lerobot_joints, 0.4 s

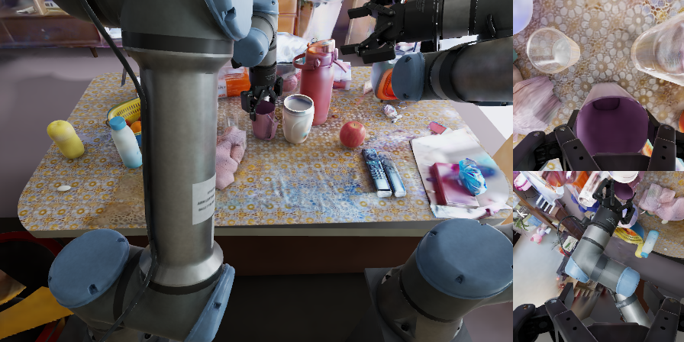R joints -84 -78 -135 1 141 123, 423 -161 379, 44 83 -33, -84 26 -47, 82. L joints -104 -115 -99 -56 90 -55, 555 5 81, 0 0 -100, 64 -77 0, 73. Camera -219 33 657, 68 -1 -73, -2 -100 -1
{"right_j1.pos": -84.1, "right_j2.pos": -78.1, "right_j3.pos": -135.1, "right_j4.pos": 0.6, "right_j5.pos": 141.0, "right_j6.pos": 122.7, "right_grip.pos": 94, "left_j1.pos": -103.8, "left_j2.pos": -114.9, "left_j3.pos": -98.9, "left_j4.pos": -56.3, "left_j5.pos": 90.3, "left_j6.pos": -54.5, "left_grip.pos": 83}

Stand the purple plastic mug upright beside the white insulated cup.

{"right_j1.pos": -84.1, "right_j2.pos": -78.1, "right_j3.pos": -135.1, "right_j4.pos": 0.6, "right_j5.pos": 141.0, "right_j6.pos": 122.7, "right_grip.pos": 93, "left_j1.pos": -103.9, "left_j2.pos": -115.0, "left_j3.pos": -98.9, "left_j4.pos": -56.2, "left_j5.pos": 90.3, "left_j6.pos": -54.6, "left_grip.pos": 100}
